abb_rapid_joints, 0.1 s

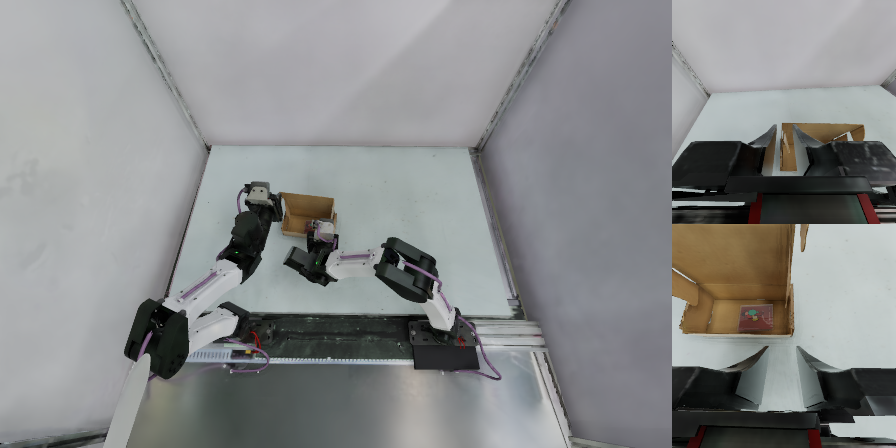R joints 69 120 76 -20 62 60, 282 51 59, 90 -12 -42, -13 -99 2, 44. L joints -24 61 27 32 -17 -3, 352 202 237, 99 -12 -1, -12 -99 4, 26. Camera -179 2 985, 50 2 -87, 1 -100 -1
T_ROB_R: MoveAbsJ [68.7,120.2,76.1,-19.9,61.9,60.1], vmax, fine, tool0;
T_ROB_R: g_MoveTo 44.4;
T_ROB_L: MoveAbsJ [-24.0,60.7,27.5,32.2,-16.6,-2.7], vmax, fine, tool0;
T_ROB_L: g_MoveTo 25.5;

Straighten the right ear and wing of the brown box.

T_ROB_R: g_MoveTo 43.7;
T_ROB_L: MoveAbsJ [-25.9,87.7,11.7,73.3,-19.2,-2.3], vmax, fine, tool0;
T_ROB_L: g_MoveTo 44.5;
